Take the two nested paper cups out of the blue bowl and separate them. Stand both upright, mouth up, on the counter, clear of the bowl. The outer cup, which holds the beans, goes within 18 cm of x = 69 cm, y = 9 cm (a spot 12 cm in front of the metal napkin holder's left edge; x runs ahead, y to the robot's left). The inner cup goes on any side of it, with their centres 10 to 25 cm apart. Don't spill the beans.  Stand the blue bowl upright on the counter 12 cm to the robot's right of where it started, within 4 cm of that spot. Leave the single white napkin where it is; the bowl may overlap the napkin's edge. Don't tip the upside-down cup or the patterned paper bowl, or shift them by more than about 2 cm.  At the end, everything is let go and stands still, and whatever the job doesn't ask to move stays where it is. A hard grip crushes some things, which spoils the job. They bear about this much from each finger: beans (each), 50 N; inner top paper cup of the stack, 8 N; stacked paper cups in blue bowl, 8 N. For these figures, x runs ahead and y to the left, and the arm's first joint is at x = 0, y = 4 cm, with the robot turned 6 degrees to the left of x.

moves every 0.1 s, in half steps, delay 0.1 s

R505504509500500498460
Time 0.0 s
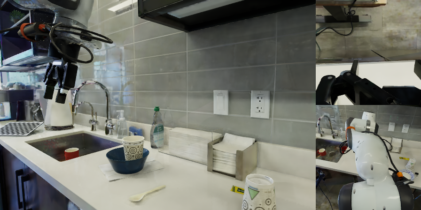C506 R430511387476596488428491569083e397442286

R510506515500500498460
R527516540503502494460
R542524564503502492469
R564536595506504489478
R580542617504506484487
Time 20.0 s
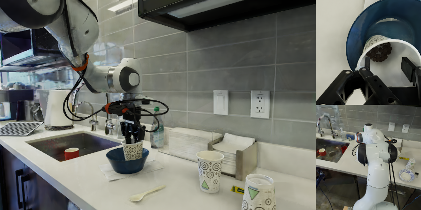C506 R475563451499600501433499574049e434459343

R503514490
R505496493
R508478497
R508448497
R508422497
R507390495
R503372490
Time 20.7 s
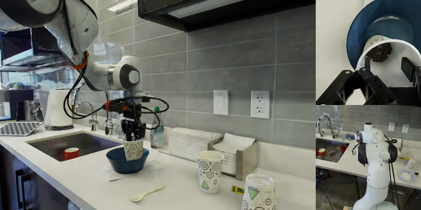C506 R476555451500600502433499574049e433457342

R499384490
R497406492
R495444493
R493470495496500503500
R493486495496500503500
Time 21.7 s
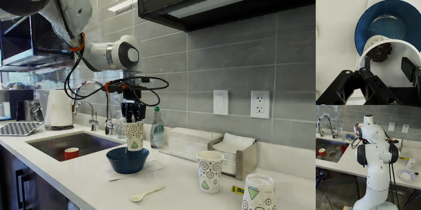C506 R476542450501600500433500574049e431455339

R498494504
hold
R499504504
R500504502
R500504502
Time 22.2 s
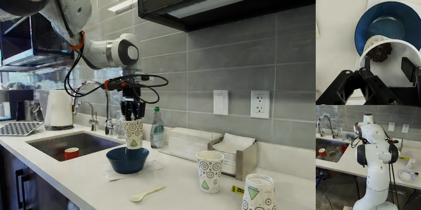C506 R476541450500600500433500574049e431455340

hold
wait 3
R510500499
R521500497
R548502488
R573502483
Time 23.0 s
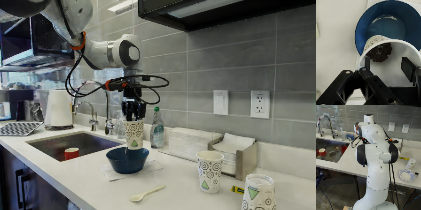C506 R479541449500600500434500575049e432456340

R563502484
R571504483
R575504481
R569504483
R579508482
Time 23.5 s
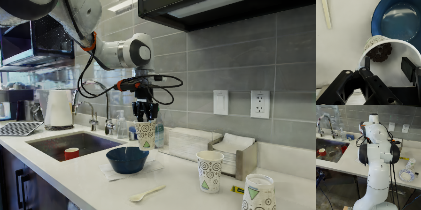C506 R493542446501600500435501576049e436458341

R585512483
R574512485
R579518484
R583524484
R572522487
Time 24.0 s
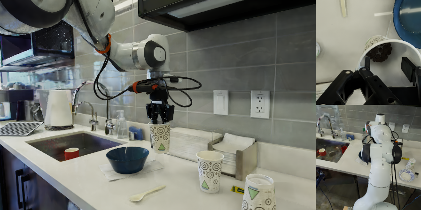C506 R507544442501600500434501576049e442462342

R576528488
R580532486
R572530489
R568540489
R560546492
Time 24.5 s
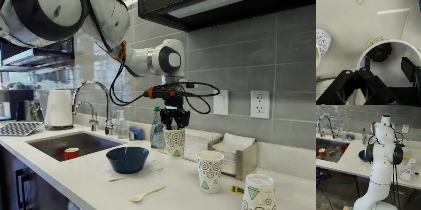C506 R520551439501600499434501575049e447467345

R553548493
R541538497
R530534502
R522530505
R520528505
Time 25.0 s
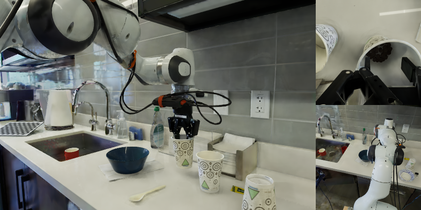C506 R525558438499600498434501575049e451472347

R518526504
R518522504504496499500
R518520504504496499500
R516520504506498499500
R516516504506498497500
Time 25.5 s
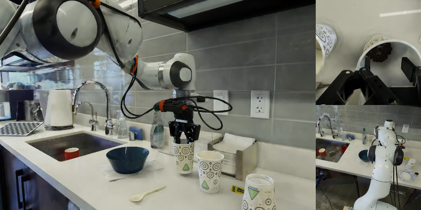C506 R525562438499600497434501575049e452473347

R516516504506498497500
R512516502506498499500
R512514502
R510510499
R510508499504498499490
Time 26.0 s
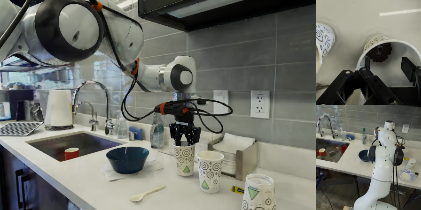C506 R526564439499600498434501575048e452474348

R510504501504496499490
R510504501504496499493
R510504501504496499500
R510504499
R500500500500500500500
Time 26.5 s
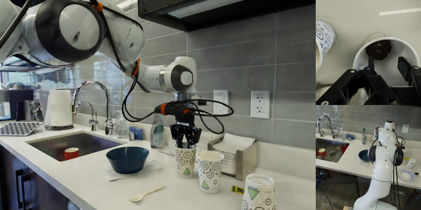C506 R527564439499600499433501575039e453474348

R500500500
R496498501
R496498501
R496490501
R496482501
R496456501
R496432501
R490406499
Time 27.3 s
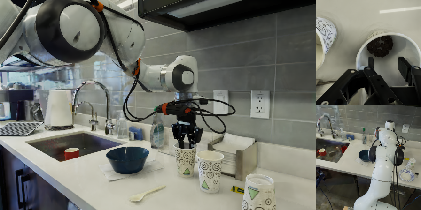C506 R528561439500600500433500575039e453474347

R483386494
R465396491501500506500
R447412489503500508500
R417450483508500515500
R394480476512500520500
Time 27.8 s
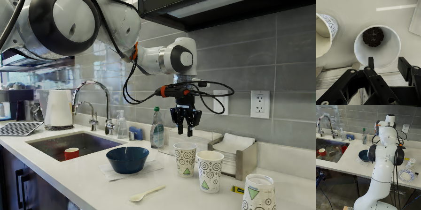C506 R523545442497600505434494575039e450468344

R365508468517498524500
R349520464523500525500
R340524459525500523500
R336524455525500523500
R353520451522500519500
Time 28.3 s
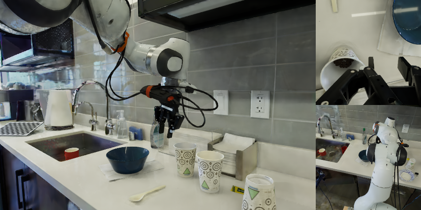C506 R502549442482596519436473572039e444459336

R371516453520500517500
R403510455513500510500
R428506462509500507500
R453500470
R471496478
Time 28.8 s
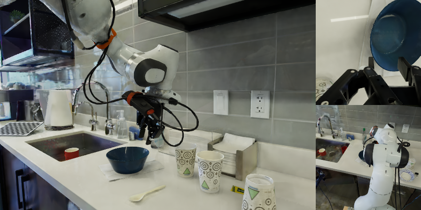C506 R486552439473592528439461569039e437452329

R480494481
R484494486
R485494488
R485492490
R487492490
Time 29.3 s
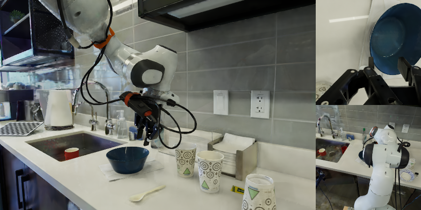C506 R485552437473592529439461568039e435451328

R491494493
R495496495
hold
hold
R502502502
